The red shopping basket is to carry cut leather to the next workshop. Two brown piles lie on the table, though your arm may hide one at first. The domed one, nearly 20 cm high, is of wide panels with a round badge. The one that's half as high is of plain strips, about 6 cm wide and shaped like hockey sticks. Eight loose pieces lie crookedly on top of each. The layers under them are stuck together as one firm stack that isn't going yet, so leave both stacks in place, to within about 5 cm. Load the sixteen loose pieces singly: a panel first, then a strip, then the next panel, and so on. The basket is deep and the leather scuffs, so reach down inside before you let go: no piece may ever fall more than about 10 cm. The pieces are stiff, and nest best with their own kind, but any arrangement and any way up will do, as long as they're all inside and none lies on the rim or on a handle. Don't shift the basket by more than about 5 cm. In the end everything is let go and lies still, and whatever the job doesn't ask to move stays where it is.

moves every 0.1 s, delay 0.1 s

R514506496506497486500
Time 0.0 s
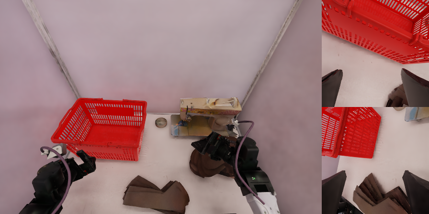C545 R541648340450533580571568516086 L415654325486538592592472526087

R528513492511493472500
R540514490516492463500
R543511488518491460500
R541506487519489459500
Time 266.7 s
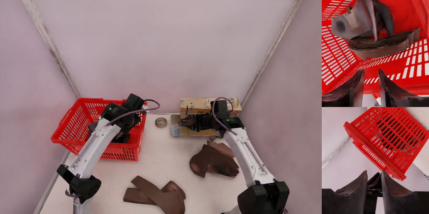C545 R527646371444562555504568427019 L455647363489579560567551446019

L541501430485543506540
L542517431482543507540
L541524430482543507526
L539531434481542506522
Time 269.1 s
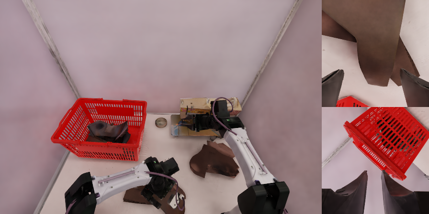C545 R527646371444562555504568427019 L493703308513598487440498420083

L496502496
L497501499
L498500501
L498500501
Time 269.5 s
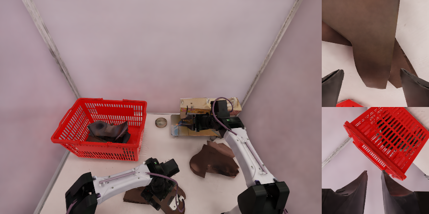C545 R527646371444562555504568427019 L493704306512598485439496421083

hold
hold
hold
hold
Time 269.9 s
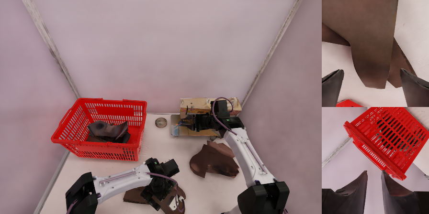C545 R527646371444562555504568427019 L492704306512598485439495421083

hold
L502503502501500498500
L503506504502500497500
L502509503502500497500
L501509503502499497500
L502507504502499496500
L503505504502499496500
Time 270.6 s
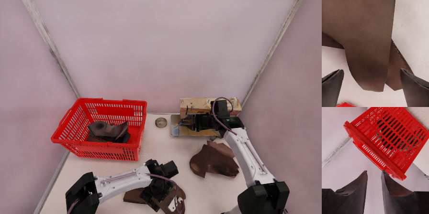C545 R527646371444562555504568427019 L491707305510598484439494421083

L504504505502499496500
L505502505502499496500
L505502504502499496500
L504503504501499497500
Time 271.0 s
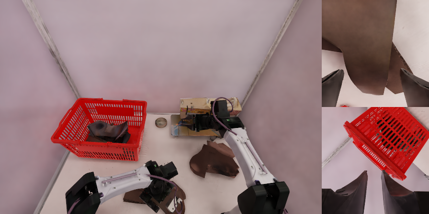C545 R527646371444562555504568427019 L491709305511598484439494421083

L503503503
L503503503
L503503503
L502502503
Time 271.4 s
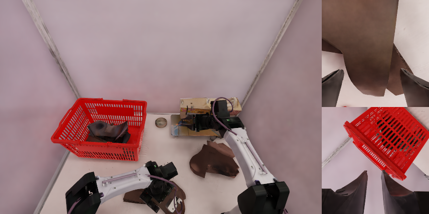C545 R527646371444562555504568427019 L491709305511598485439495421083

L503501503
L503501503
L503500503
L503500502
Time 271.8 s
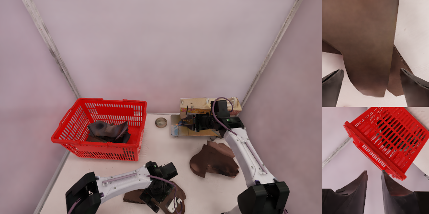C545 R527646371444562555504568427019 L491710305512598485439495421083

L502499502
hold
hold
hold
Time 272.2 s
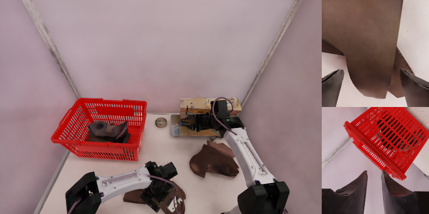C545 R527646371444562555504568427019 L492710306513598485439496421083

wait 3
L500498500
L500498500
L499498500
L500498500500500500463
L500498500500500500463
L500498500500500500473
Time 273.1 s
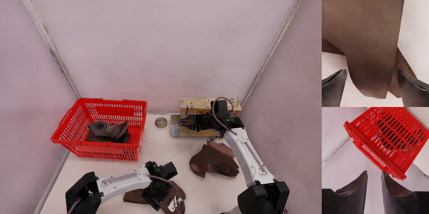C545 R527646371444562555504568427019 L492710306513598485439496421068

L500498500500500500486
L500498500500500500486
L500498500500500500486
hold
L501498501
L501498501
L501498501
L501498501
L501498500
hold
L501498500
L501498500
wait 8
L495483496498498502490
L490466492495495504490
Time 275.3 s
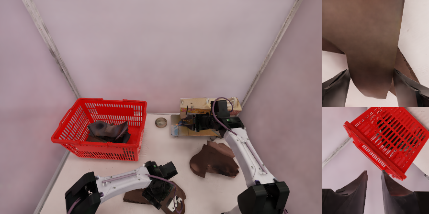C545 R527646371444562555504568427019 L492710306513598485439496421061

L489443499493484498490
L487429506492474493490
L481428512490466490490
L478433512489462490490
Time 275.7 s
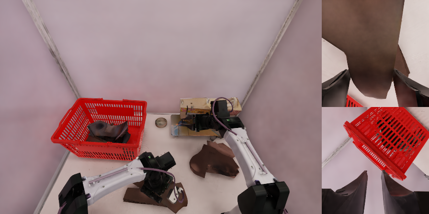C545 R527646371444562555504568427019 L490688310525596486456498410061

L478443508487462490490
L479450507485462490490
L480453508485462489490
L481452511485462488490
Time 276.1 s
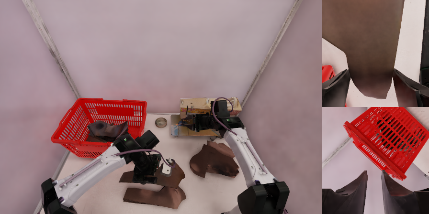C545 R527646371444562555504568427019 L484671315540591490488495401061

L481453512485462487490
L482454514486462486490
L481458516485462486490
L481461518485462486490
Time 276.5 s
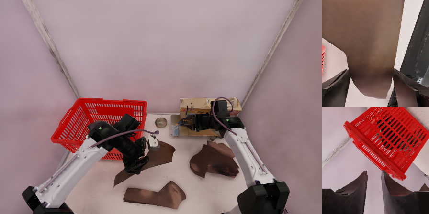C545 R527646371444562555504568427019 L476654321556583502530482406061

L480466523485463486490
L480471527485463486490
L478476531484463486490
L478479534483463485490
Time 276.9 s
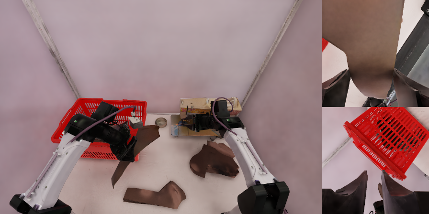C545 R527646371444562555504568427019 L468643328563576515556469423061

L477484538482463485490
L477490542481464485490
L476495546480464485490
L474498548480464485490
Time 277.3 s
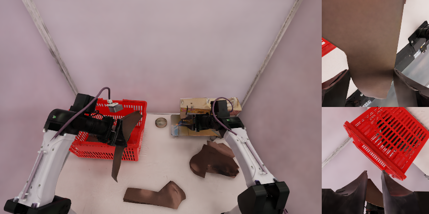C545 R527646371444562555504568427019 L457635339564570533576450459061

L472499549481464485490
L471499549482464484490
L469501551483463484490
L467502553484463485490
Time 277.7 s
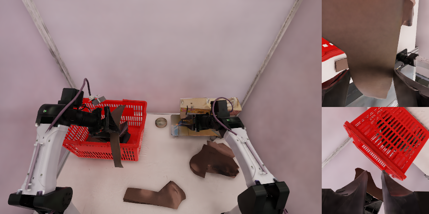C545 R527646371444562555504568427019 L448633348559569543578437494061

L465506556484462486490
L462509558485462487490
L458520558484461490490
L453528558483460493490
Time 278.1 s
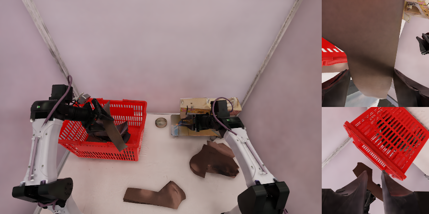C545 R527646371444562555504568427019 L437632361550569552561429535061

L449544553481461500490
L445557549479463506490
L448573536475469513490
L452584524472474518490
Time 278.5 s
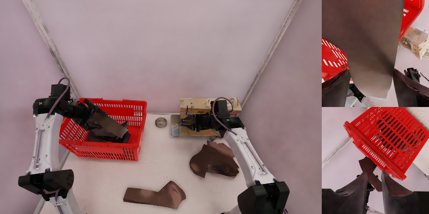C545 R527646371444562555504568427019 L426641371535578552545438564061

L464590509468480521490
L474592497466485522490
L485587492468490520490
L493580490471493518490
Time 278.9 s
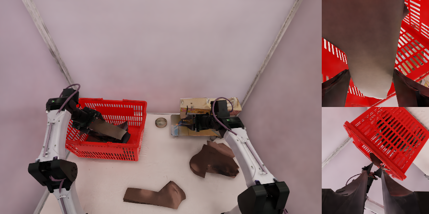C545 R527646371444562555504568427019 L417664373511595531539468586061

L495564492477496514490
L495551493482497512490
L494538496488498509490
L494531497490498507490
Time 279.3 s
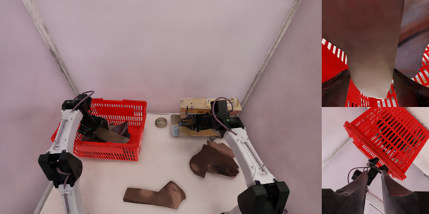C545 R527646371444562555504568427019 L418674371503598517539483590061

L495526498492499505490
L495523500494499505490
L495523500494500505490
L495522500494500505490
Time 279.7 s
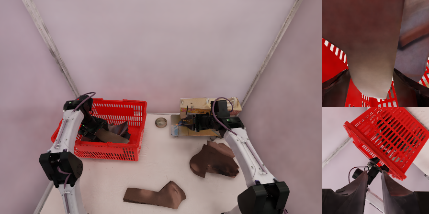C545 R527646371444562555504568427019 L417676370501599514538487591061

L496519501495500504490
L498515502497500503490
L499508502
L499501502
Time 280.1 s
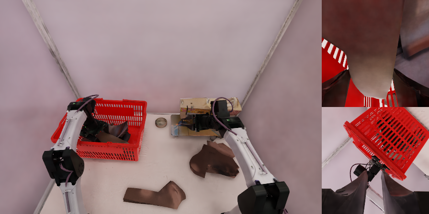C545 R527646371444562555504568427019 L417682369497600508539493592061

L499497502
L500497502
L500497501
L500497500
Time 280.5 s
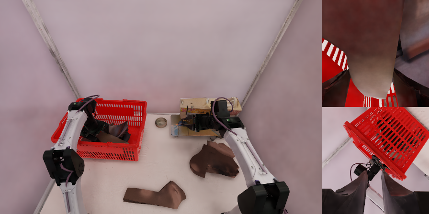C545 R527646371444562555504568427019 L416682370497600509539493592061

L500497500
L500497500
L500497500
L500497500
L500497500
L501497500
L501498500
L501498500
L500498500
L501498500
L501498500
L501498500500500499514
L500498500500500499510
L500498500500500499509
hold
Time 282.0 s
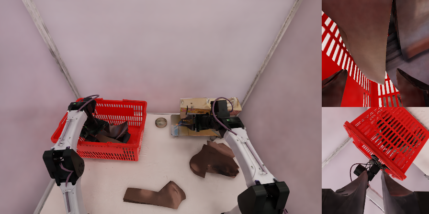C545 R527646371444562555504568427019 L416682370497599510539492592072

hold
hold
L501480503506501500500
L501459507513501501500
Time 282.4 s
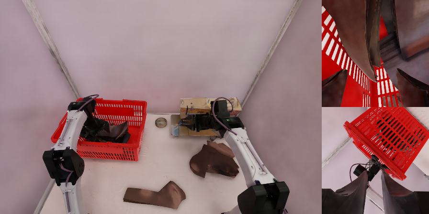C545 R527646371444562555504568427019 L417681370497599511539491592072

L502435516526503502500
L503419520535504503500
L504415513539504504500
L505415511540505504500
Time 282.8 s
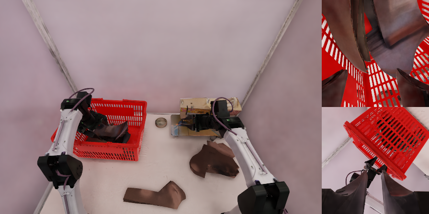C545 R527646371444562555504568427019 L417666374496595530539474588072

L505438506531505504500
L504460506522504503500
L502485510512504502500
L502499512506503502500
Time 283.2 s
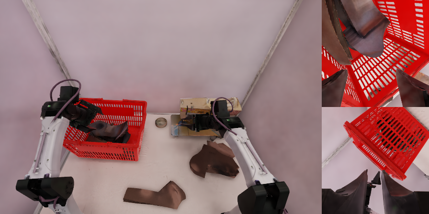C545 R527646371444562555504568427019 L418645372495581558542449575072

L502502511504503502500
L501502510503503502500
L501503509503502502500
L500502509503502502500
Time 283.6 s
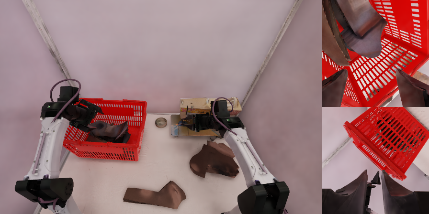C545 R527646371444562555504568427019 L418644373495581559543448574072

L500502508502502501500
L500500505
L500499503
L500500502
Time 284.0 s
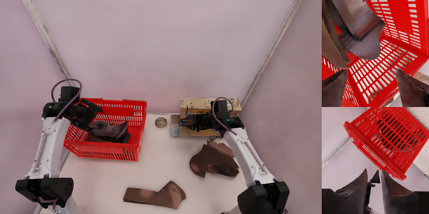C545 R527646371444562555504568427019 L418645375495579561545447572072

hold
hold
hold
hold
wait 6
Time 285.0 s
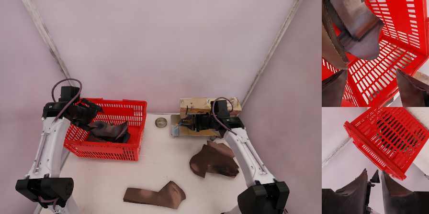C545 R527646371444562555504568427019 L418645375496579561545447572072

hold
hold
hold
hold
hold
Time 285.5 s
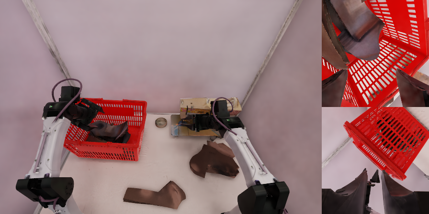C545 R527646371444562555504568427019 L418645375496579561545447572072

hold
hold
hold
hold
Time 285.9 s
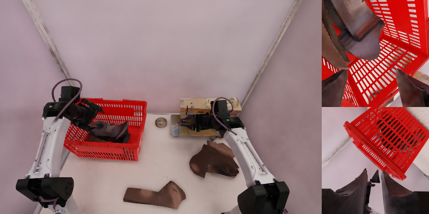C545 R527646371444562555504568427019 L418645375496580561545447572072

done
